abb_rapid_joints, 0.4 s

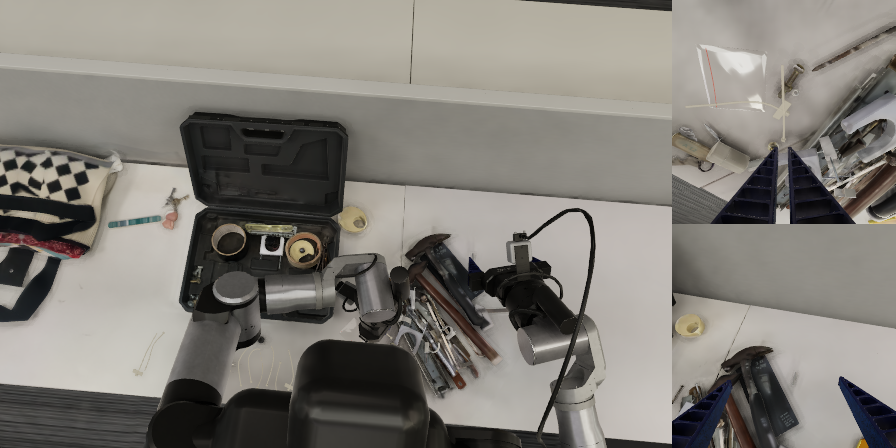R joints 2 -48 -12 -126 -52 61 -85, 427 -319 204, 75 22 -62, 26 -97 -3, 103. L joints -69 13 -70 -77 68 76 -44, 277 -105 45, -9 -14 -99, 84 -55 0, 11. Camera 49 2 1355, 35 2 -94, 8 -100 1
T_ROB_R: MoveAbsJ [1.6,-47.8,-11.9,-126.0,-51.8,61.4,-85.4], vmax, fine, tool0;
T_ROB_R: g_MoveTo 103.4;
T_ROB_L: MoveAbsJ [-69.4,12.9,-70.1,-77.2,68.0,76.1,-43.7], vmax, fine, tool0;
T_ROB_L: g_MoveTo 11.5;

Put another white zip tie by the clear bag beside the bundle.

T_ROB_L: MoveAbsJ [-69.0,12.5,-70.3,-76.3,67.8,75.5,-43.3], vmax, fine, tool0;
T_ROB_L: g_MoveTo 12.0;
